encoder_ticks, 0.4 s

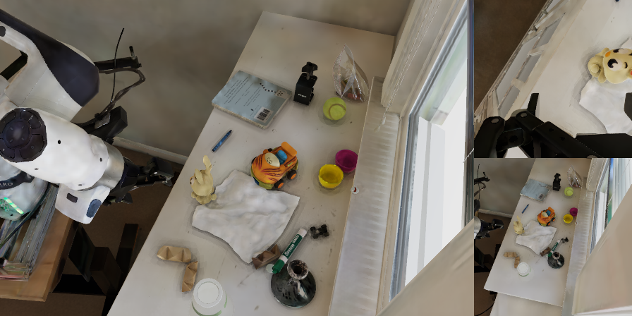R joints -15 -16 -15 -130 23 116 30, 458 -172 138, 25 34 -90, 89 28 36, 87. Camera 656 -590 822, -3 60 -80, 100 5 0
1873,1870,1874,565,2313,3373,2387,87

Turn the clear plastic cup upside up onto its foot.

1833,1983,1772,598,2666,3410,2473,87
